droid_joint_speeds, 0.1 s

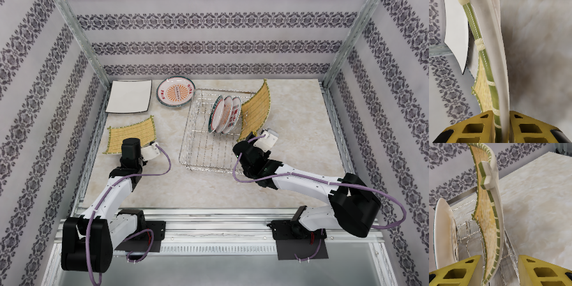R joints 49 76 39 0 60 55, 313 -158 175, 92 -25 -31, -36 -87 -35, 27. L joints -1 59 24 -4 -18 71, 302 338 105, 75 27 -60, -54 -27 -80, 8. Camera -159 6 956, 50 1 -87, 0 -100 -1

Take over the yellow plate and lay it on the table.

[0.00, 0.00, 0.00, 0.00, 0.00, 0.00, 0.72, -0.03, -0.02, -0.03, 0.04, -0.03, 0.03, 1.00]
